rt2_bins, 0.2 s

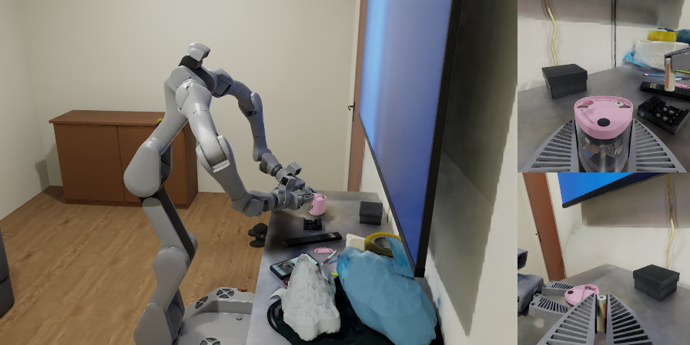R 480 -29 128, 61 76 -22, 76 -64 -10, 12. L 508 87 47, 72 -61 -34, -65 -76 1, 75. Base. Camera 456 -1830 887, -10 93 -34, 99 11 0

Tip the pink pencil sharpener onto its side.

0 161 172 127 122 132 125 241 128 128 128 128 128 128 110 128 128 128
